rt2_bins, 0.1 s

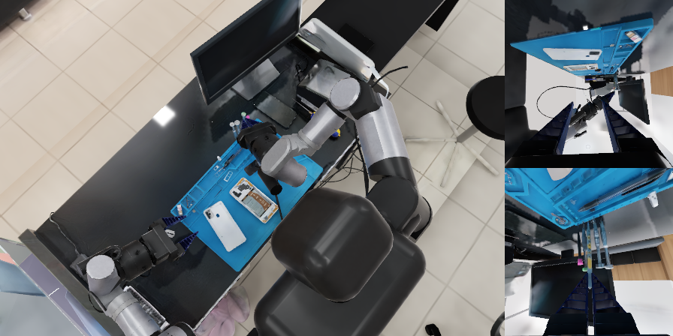R 485 -271 141, 74 -30 -60, 42 91 6, 8. L 383 92 139, -15 -87 -48, 98 -17 0, 58. Camera 109 118 1313, 21 -23 -95, -75 -66 0

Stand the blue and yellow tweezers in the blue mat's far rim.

0 128 128 127 128 128 128 255 128 128 128 128 128 128 111
